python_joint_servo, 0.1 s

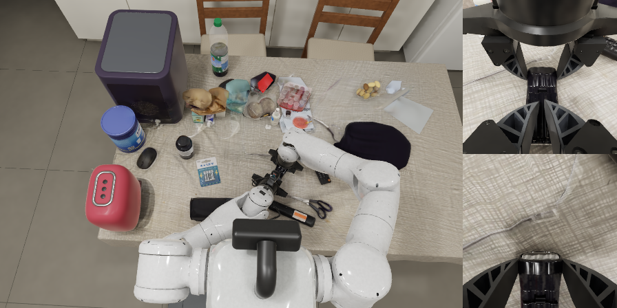R joints -20 -60 -17 -73 161 9 -59, 438 -131 19, 5 -1 -100, -49 -87 -1, 47. L joints 81 -79 -33 -93 -36 36 35, 389 -102 39, 64 -35 -68, -49 -87 0, 16. Camera -24 59 1234, 39 2 -92, 5 -100 0
right.servo_j([-0.353, -1.049, -0.302, -1.275, 2.815, 0.153, -1.026])
right.gripper.move(0.047)
left.servo_j([1.415, -1.371, -0.568, -1.627, -0.623, 0.620, 0.602])
left.gripper.move(0.016)

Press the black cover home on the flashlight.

right.gripper.move(0.029)
left.servo_j([1.408, -1.382, -0.569, -1.598, -0.627, 0.616, 0.592])
